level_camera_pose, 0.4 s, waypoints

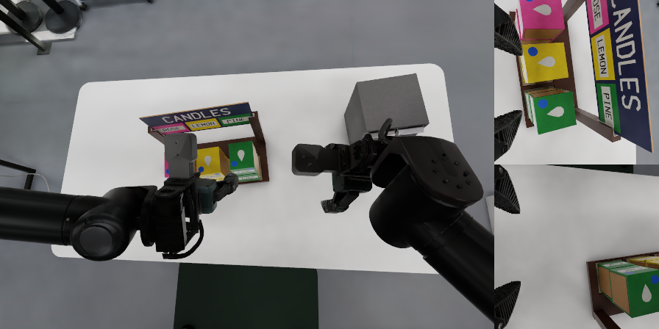R 68 693 123, -31 95 1, 4 1 100, 81. L -178 664 146, 4 88 47, 100 -1 -6, 69. Camera 861, -15 96 24, 99 15 0
R517673281469595501504501600081 L455666287504588547600499494069

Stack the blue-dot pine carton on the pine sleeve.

L422663278518586548594500465068
